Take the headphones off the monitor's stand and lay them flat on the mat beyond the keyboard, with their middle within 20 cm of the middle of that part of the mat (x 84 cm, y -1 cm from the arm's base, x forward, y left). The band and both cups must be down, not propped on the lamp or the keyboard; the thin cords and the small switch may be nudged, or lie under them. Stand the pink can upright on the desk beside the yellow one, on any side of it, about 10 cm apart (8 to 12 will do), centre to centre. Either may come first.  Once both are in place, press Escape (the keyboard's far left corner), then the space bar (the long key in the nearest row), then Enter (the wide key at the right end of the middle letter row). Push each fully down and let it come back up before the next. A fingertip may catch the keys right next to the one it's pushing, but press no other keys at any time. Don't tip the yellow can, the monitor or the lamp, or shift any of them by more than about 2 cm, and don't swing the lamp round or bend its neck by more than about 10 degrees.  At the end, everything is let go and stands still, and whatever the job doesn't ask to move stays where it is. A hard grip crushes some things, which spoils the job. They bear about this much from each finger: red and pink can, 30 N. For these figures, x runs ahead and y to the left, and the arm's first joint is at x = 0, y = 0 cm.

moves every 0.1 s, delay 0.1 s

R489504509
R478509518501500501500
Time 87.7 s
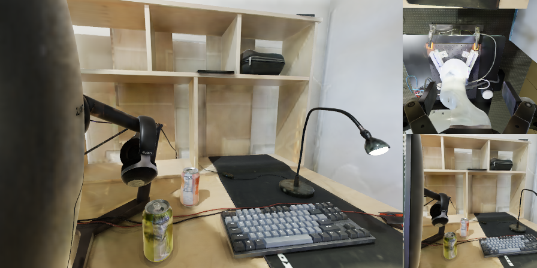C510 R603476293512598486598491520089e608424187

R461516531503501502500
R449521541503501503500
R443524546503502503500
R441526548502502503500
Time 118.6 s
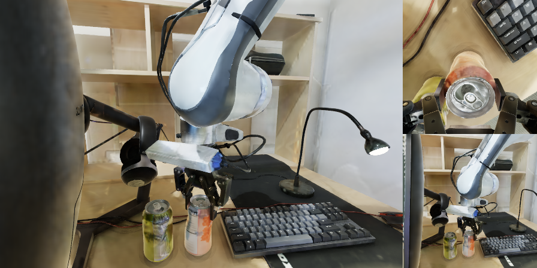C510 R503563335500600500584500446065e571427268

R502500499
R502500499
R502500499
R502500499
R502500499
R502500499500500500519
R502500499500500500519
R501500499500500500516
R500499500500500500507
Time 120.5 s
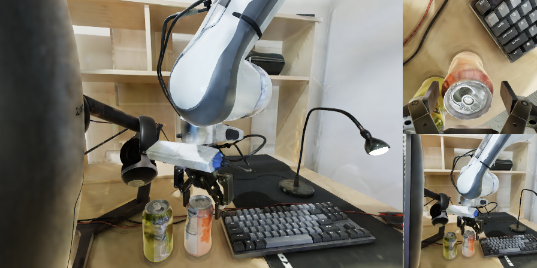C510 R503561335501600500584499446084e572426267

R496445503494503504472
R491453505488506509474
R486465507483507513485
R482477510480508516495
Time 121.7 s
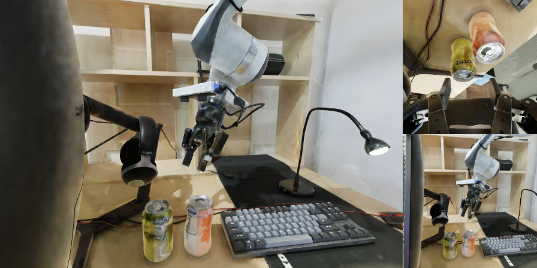C510 R496537346463583459566492425056e579432280

R466483525478510520500
R465480528478511520500
R464478531478511520500
R464477532477512520500
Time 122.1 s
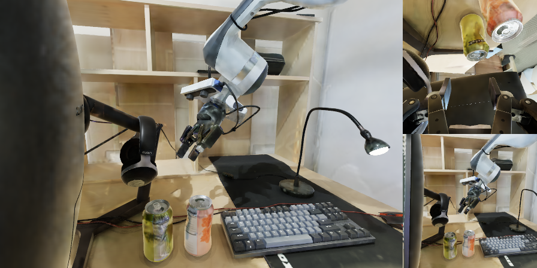C510 R490532352446567448560487421056e581440290

R464477533477512520500
R465479531478512519500
R465480529479511517500
R465486520483509514500
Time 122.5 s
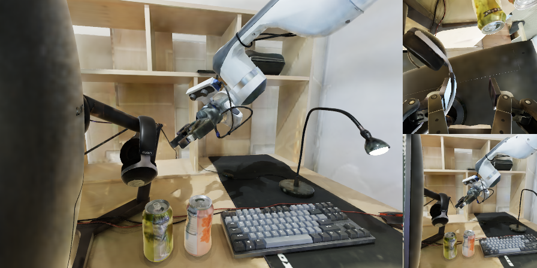C510 R483526359431546444553479418056e582450297

R464491511487507512500
R461498499491505509500
R458503491493503507500
R457507487495503505500
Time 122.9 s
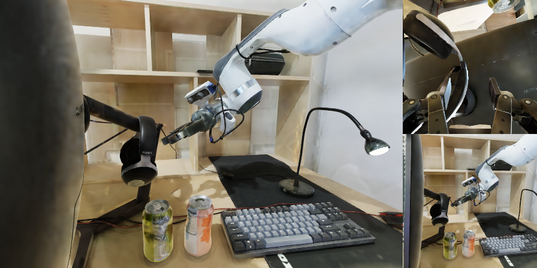C510 R475524359426535442552475418056e581457301

R455511486497504503500
R460511488498504502500
R466510490499504502500
R476507496499504502500
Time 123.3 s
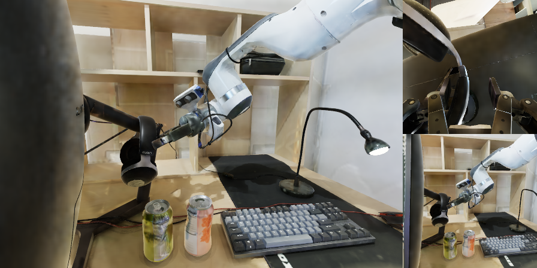C510 R466527353427534441553475419056e578458301

R484505501498505502500
R489504504498505502500
R491504505498505502500
R491503505498505502500
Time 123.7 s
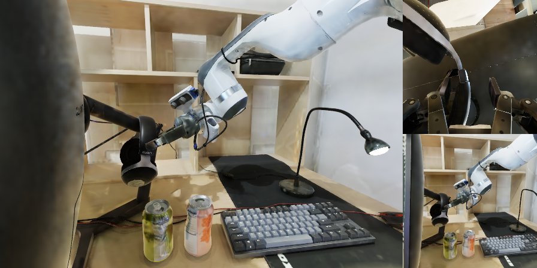C510 R464527352427534441553475419056e576458300

R491503505498505502500
R492503503499504502500
R494503501
R496502500
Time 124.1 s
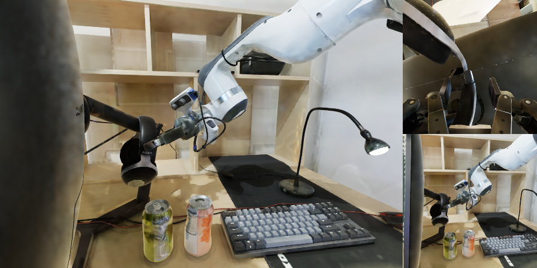C510 R462528354424532444550474417056e576459300

R498500499
hold
hold
hold
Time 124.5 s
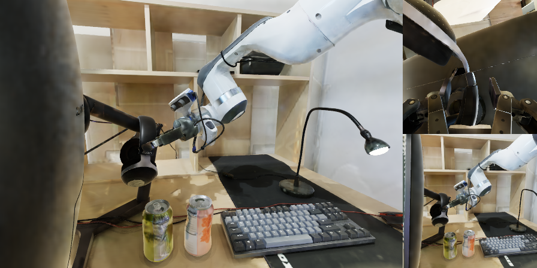C510 R462528354423531444550474417056e576459300

hold
R501500500500500500460
R501500500500500500460
R501500500500500500460
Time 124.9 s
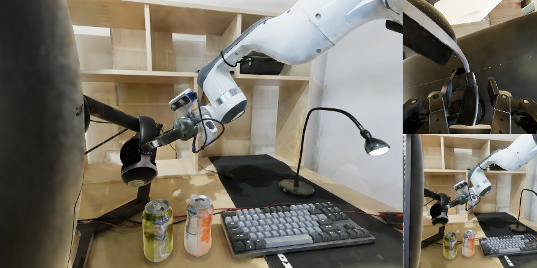C510 R462528354423531444550475417043e576459300

R501500500500500500460
R501500500500500500468
R501500500500500499478
R500499501500500499487
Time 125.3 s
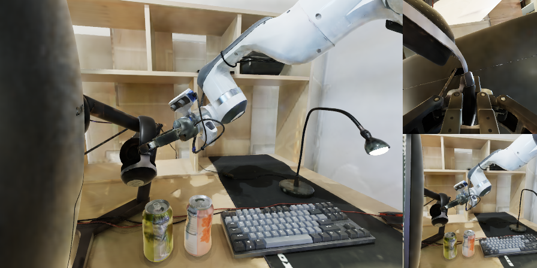C510 R462528353423531444550475417012e576459300

R500499501500500499488
R500499501500500499488
R500499501500500499488
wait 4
R503487503
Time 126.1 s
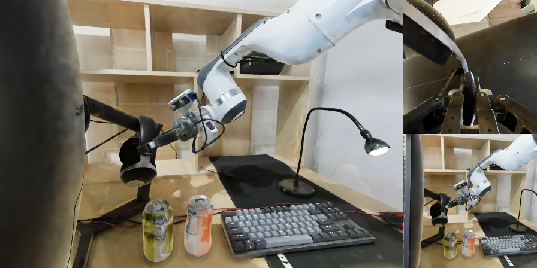C510 R462528353423531444550475417012e576459300

R505475505
R508461507
R511452507
R514446505
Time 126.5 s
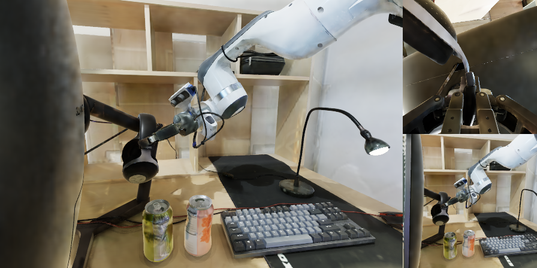C510 R462522356423532445548474416012e577456299

R516444503
R517444500500497502490
R516445498500497502490
R514446496499497502490
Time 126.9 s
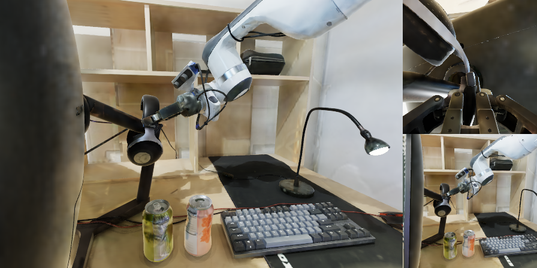C510 R464509358422533446547474416012e579451297

R512446494499497502490
R510445493499496502490
R508444493499496502490
R507442495499497503490
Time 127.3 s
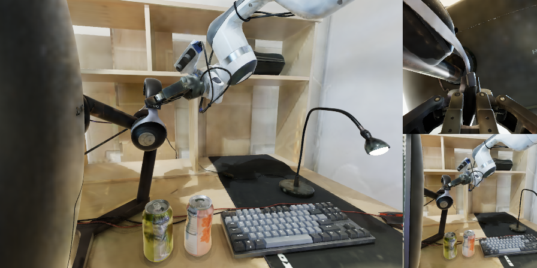C510 R467495357423534446547473416012e580446294

R506439497500497504490
R506444498500497504490
R505452497500497504490
R504467497500497504490
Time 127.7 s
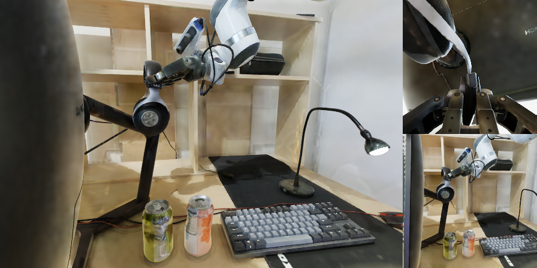C510 R467482358423535446547473416013e581444293

R503479496499497504490
R503488496498497504490
R503491495498497504490
R503491495498497504490
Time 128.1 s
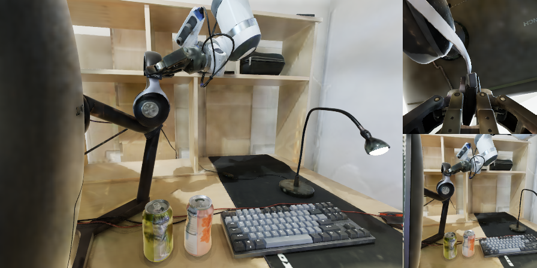C510 R468478358423535446547474416013e581443292

R503491495498497504490
R502492497499497504490
R502494499499498503490
R500497501
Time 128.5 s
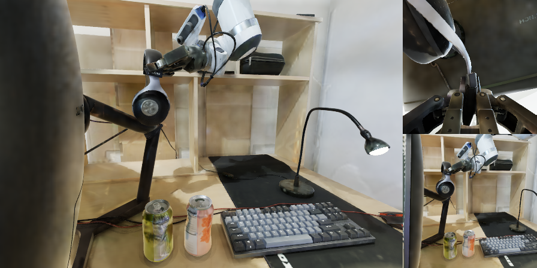C510 R469476357424533444549474417013e581443292

hold
R498501501
R498502501
hold
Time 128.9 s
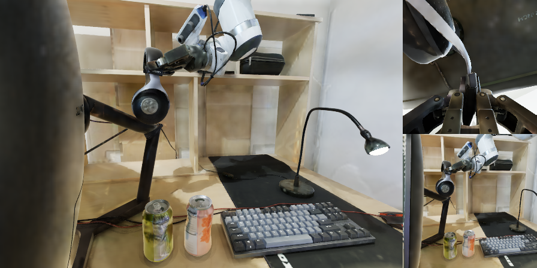C510 R468475357424531444550474418013e582443293

hold
hold
hold
hold
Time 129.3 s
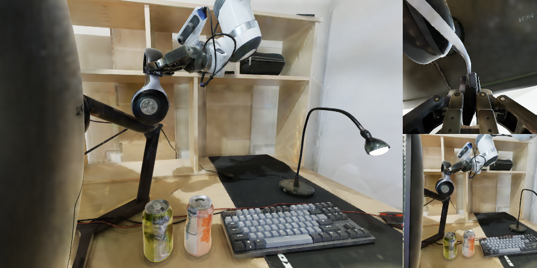C510 R468475357424531443551475418013e582444293

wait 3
R509502502504499496490
R518503505507498492490
R532505510511497486490
R544508515515496480490
R550508517517496477490
R551507518518497476490
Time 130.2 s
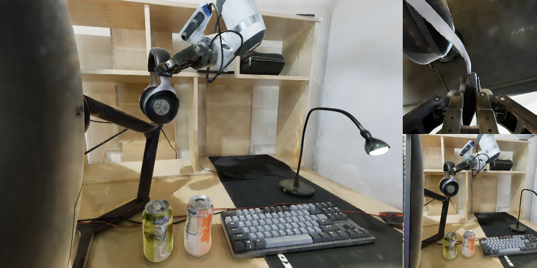C510 R478477360431546444552478417013e582444293

R550507518518497475490
R549508517518497475490
R549515518518497475490
R549521519518497475490
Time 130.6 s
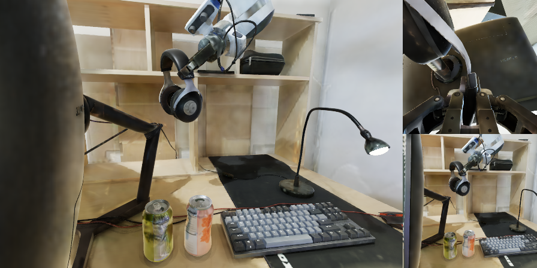C510 R492479365446568451552481417013e582443292

R549530520519497475490
R550537520519496476490
R551542520519496476490
R552545520520496477490
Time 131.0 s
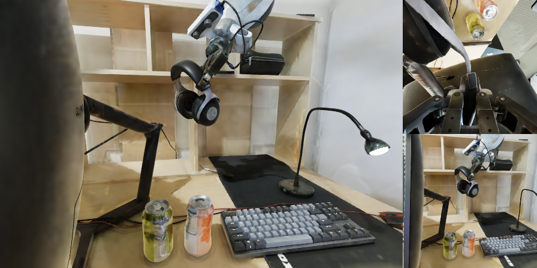C510 R503488370462583460551483416013e580442291

R553547520521495477490
R555546519521495477490
R556544517521495477490
R557542516520494477490
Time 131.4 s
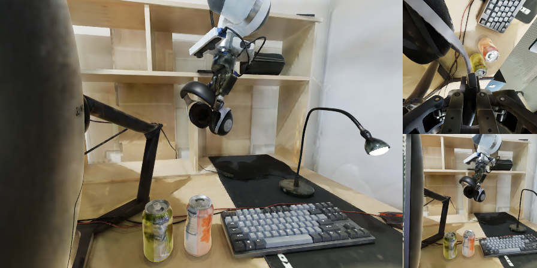C510 R516505377485596476552486416012e579438286

R558541515520494477490
R559541515520493477490
R558540515521493477490
R558539514521493478490
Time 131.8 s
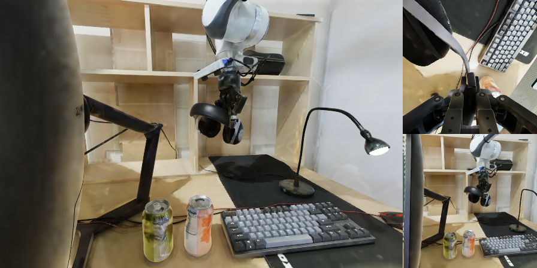C510 R530520383508599492554489417012e578434283

R556537513521494478490
R555536513520494478490
R553537512519494480490
R551539513519494481490
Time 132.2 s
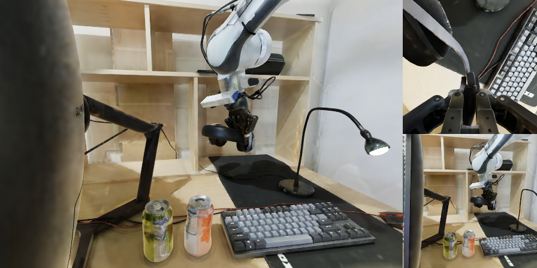C510 R545535389530595509556490418012e576433281

R549544513517494484490
R546549514515494485490
R542552514513495488490
R538553514512495489490
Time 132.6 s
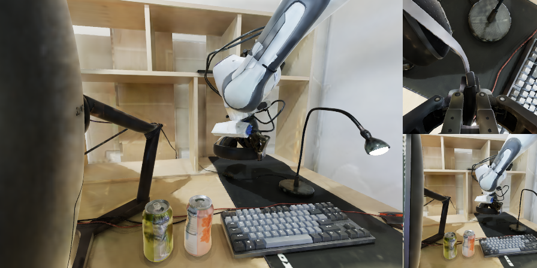C510 R559551392544587522558492419012e574436282

R530549512510495492490
R524544511508495494490
R516537509507496496490
R512532509506496497490
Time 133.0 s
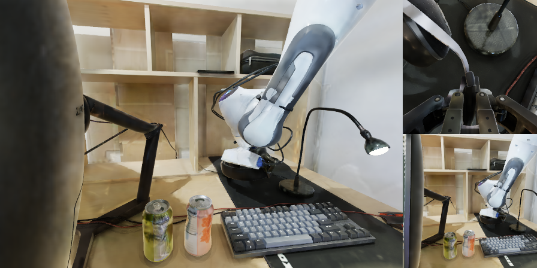C510 R567567394549583527558492419012e571442287

R508525508505496498490
R507522506503496498490
R506521505502496497490
R506520504502496497490
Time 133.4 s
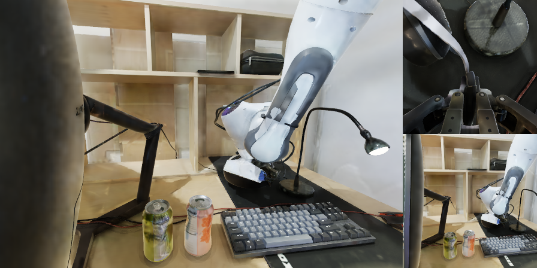C510 R568573395549582530558495419012e570446289

R505516503502495497490
R504511502501495498490
R503507501501495498490
R504505500500495498490
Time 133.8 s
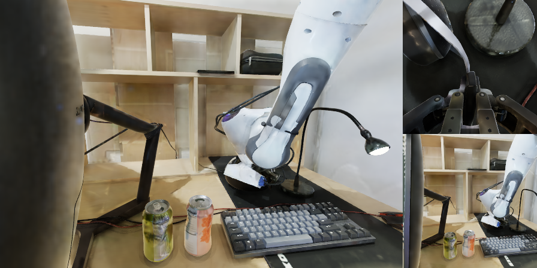C510 R569577396550581530558496418012e569448291

R504505500500495498490
R504504500500495498490
R503504499500496498490
R503504497500497498490
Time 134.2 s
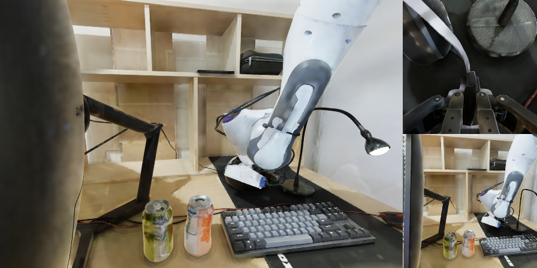C510 R569577397550581532560495420012e568449291

R502503496
R501502495
R501502495
R501501495
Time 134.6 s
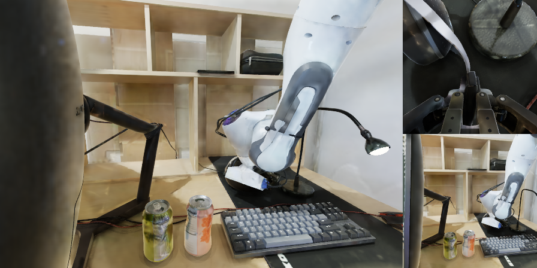C510 R569578397550580534561495421012e568449291

R501501496
R501501496
R501501496499501500528
R501501497499501500528
R501501497499501500528
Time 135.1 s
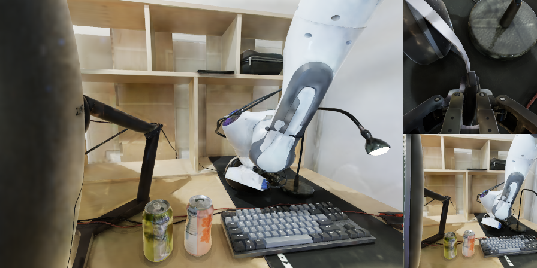C510 R570578396550580533561495421017e568449291

R499497501500501501519
R498494505501501501509
R498494505
R498494505
